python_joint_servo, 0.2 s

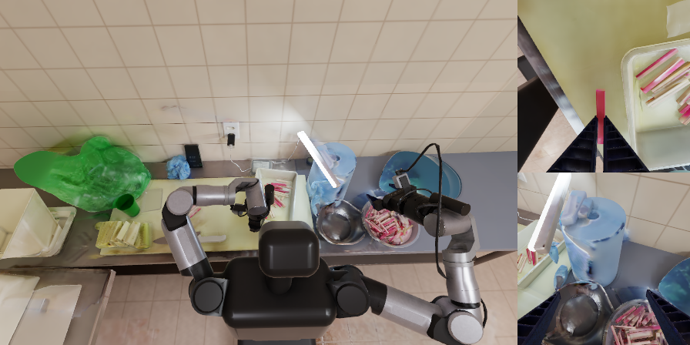R joints 50 -77 -85 -115 -121 66 -108, 341 -413 328, 76 31 -58, 38 -92 0, 103. L joints 65 166 90 -113 110 72 -61, 297 49 115, 0 0 -100, 93 -36 0, 9. Camera -128 36 1230, 53 1 -85, -3 -100 -3
right.servo_j([0.865, -1.352, -1.487, -2.011, -2.118, 1.155, -1.880])
right.gripper.move(0.103)
left.servo_j([1.127, 2.895, 1.565, -1.976, 1.921, 1.249, -1.066])
left.gripper.move(0.009)

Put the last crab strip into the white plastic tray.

left.servo_j([1.116, 2.910, 1.580, -1.903, 1.949, 1.282, -1.021])
left.gripper.move(0.008)
